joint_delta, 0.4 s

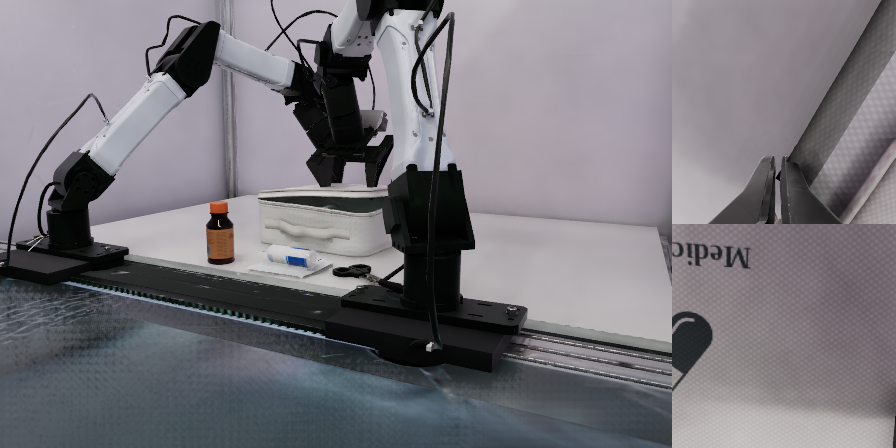R joints 43 112 90 -48 18 40, 338 -36 108, 46 1 -89, 0 -100 -1, 85. L joints -21 136 121 -49 23 39, 490 68 82, 23 -50 -83, -91 -41 0, 0. Camera -570 -490 237, 87 46 -19, 47 -88 0

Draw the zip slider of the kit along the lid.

R499512489499492502501 L513428381588431361500
